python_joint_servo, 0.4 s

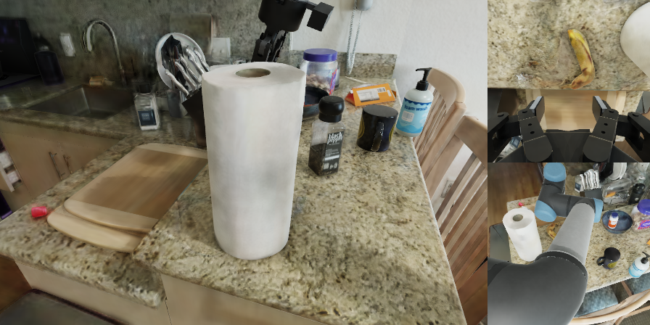R joints -168 -65 86 -129 -83 150, 661 312 218, 26 18 -95, -68 73 -5, 59. Camera 156 602 384, 76 -38 -52, -46 -89 -2
arm.servo_j([-2.927, -1.140, 1.510, -2.248, -1.448, 2.615])
arm.gripper.move(0.059)

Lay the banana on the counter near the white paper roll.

arm.servo_j([-2.921, -0.931, 1.405, -2.131, -1.355, 2.284])
